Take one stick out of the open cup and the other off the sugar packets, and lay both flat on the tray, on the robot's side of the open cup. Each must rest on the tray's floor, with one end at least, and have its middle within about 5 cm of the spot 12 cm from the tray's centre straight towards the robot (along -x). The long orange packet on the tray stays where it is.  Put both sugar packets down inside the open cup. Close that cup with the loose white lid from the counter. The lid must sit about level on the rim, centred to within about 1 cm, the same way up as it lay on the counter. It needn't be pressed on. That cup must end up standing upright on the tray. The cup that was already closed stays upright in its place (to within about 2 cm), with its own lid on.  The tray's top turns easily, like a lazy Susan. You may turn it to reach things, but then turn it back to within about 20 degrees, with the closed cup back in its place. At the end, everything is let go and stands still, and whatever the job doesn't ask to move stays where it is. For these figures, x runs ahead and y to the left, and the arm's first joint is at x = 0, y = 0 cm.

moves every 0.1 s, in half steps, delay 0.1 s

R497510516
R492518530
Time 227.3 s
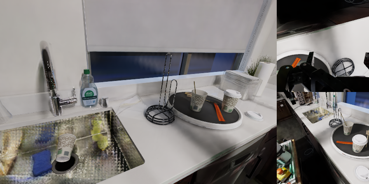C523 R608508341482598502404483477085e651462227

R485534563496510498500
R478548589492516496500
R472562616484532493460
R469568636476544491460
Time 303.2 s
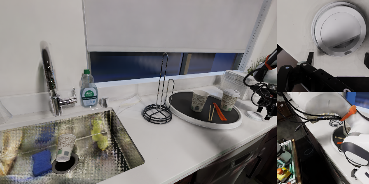C523 R695604425499600500529500596086e638482337

R440498511
R454498504
R470498500
R484498495
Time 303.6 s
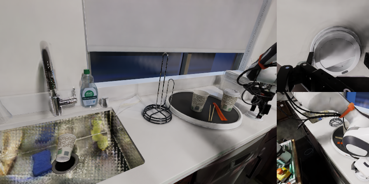C523 R687604428499600500532500595086e635482337

R494498492
R498498490500500498472
R498498490500500498472
R498498490500500498475
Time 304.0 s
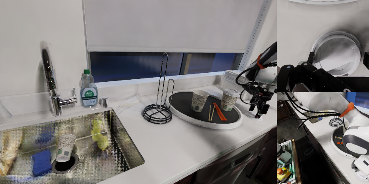C523 R686604428499600500532500595080e634482337

R498498490500500498482
R498500490500500498483
R498500490500500498484
R498500490500500498484
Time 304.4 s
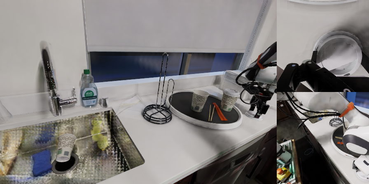C523 R686604428499600500532500595074e634481337

R498500490
R500500492
R500500496
hold
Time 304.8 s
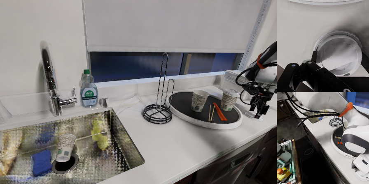C523 R686604427500600500532500595074e634481337

hold
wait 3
R502480502
R502460502
R496436496
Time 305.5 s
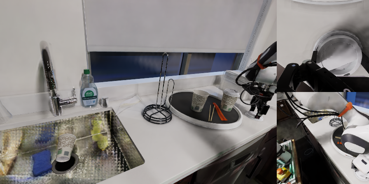C523 R686603426500600500532500595074e633480336

R484416493
R448404467
R417398442
R384400416500502506490
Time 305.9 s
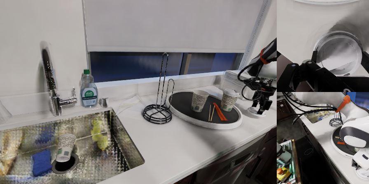C523 R685594426503600501532499595074e632475331

R361402399500502506490
R346406394500502508490
R341410398502502508490
R336412418504502508490
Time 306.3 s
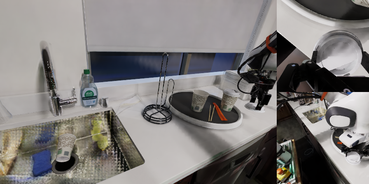C523 R666582414503600498532501595074e628462316

R335414440506502508490
R335418482506502508490
R337422516504502508490
R342432550
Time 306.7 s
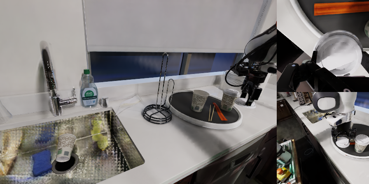C523 R641572406501600500532499595074e629453301

R348440576
R353450598498502500490
R351460612
R359478613
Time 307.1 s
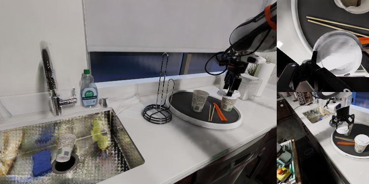C523 R617564413499600502531498595074e625454301

R369490609
R402506589494502498490
R429516570
R456514548
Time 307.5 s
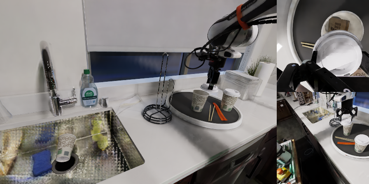C523 R600562424501600502531498595074e616459309

R474506533
R481496525496502506490
R483490519496502506490
R485488517496502506490
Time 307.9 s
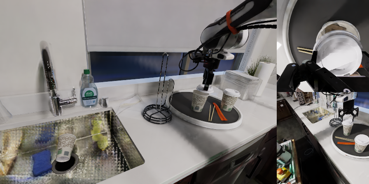C523 R598565427503600501532498595074e612463313

R487490519
R491494518
R493498514
R496500506
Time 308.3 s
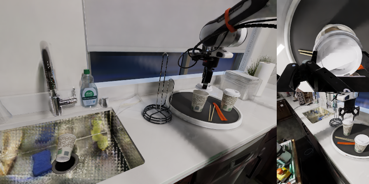C523 R597564429501600500533500594074e611464314

hold
hold
R500498498
R500496498
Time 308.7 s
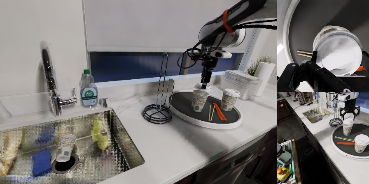C523 R596564430501600500532500595074e611465315

R500496496
R500498496
R500498496
R500498496
R500498496
R500498496
R500498496
R500498496
R500498496
R500498496
R500498496
R502500496
R502500496
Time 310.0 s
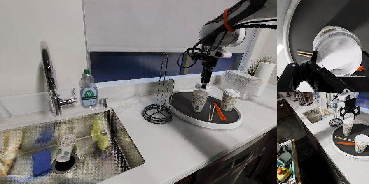C523 R596564430500600500532500595074e611465315

R502502496
R502502496
hold
hold
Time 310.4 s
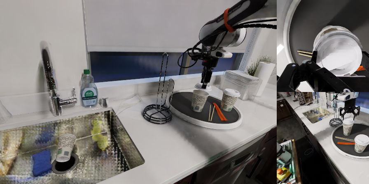C523 R596564429500600500532500595074e611464315

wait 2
R504508502
R510516499
R510524499
R510528501
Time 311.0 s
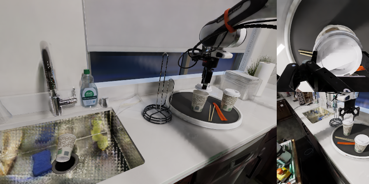C523 R597565428500600499532501595074e611464315

R508530506
R504530510
R503524512
R501518514
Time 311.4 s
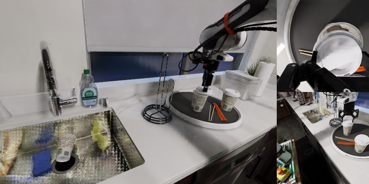C523 R598568427501600498532502595074e612464315

R499512516
R499510516
R499510516
R501510514
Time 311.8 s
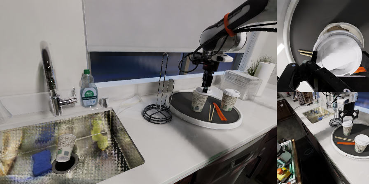C523 R598569427500600499532501595074e611464315

R501510512
R500508508
R500502506
R498498504
